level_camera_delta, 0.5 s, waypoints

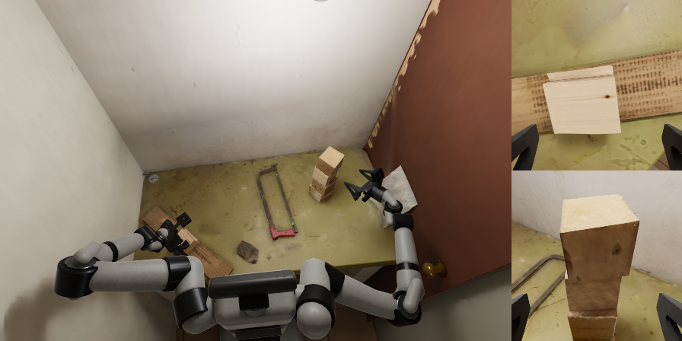R 365 1006 620, -63 21 75, 76 1 64, 89. L -336 1138 427, 25 92 30, 68 5 -73, 89. Camera 1304, -2 84 55, 100 3 0

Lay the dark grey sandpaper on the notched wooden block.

R500500500500500500501 L608482493496562519501
